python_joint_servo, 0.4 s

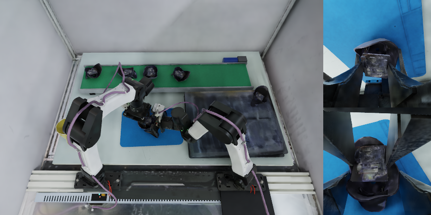R joints 48 121 43 62 -24 -7, 273 94 30, 29 93 -25, 96 -29 1, 76. L joints -32 105 76 -62 -5 -102, 273 112 72, 4 8 -100, 94 -35 1, 39. Camera -173 9 950, 50 2 -86, 1 -100 -2
right.servo_j([0.834, 2.109, 0.754, 1.075, -0.419, -0.123])
right.gripper.move(0.076)
left.servo_j([-0.558, 1.832, 1.323, -1.086, -0.093, -1.772])
left.gripper.move(0.039)

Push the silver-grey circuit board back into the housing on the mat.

right.servo_j([0.833, 2.105, 0.754, 1.052, -0.422, -0.122])
right.gripper.move(0.062)
left.servo_j([-0.569, 1.865, 1.298, -1.041, -0.057, -1.797])
left.gripper.move(0.028)
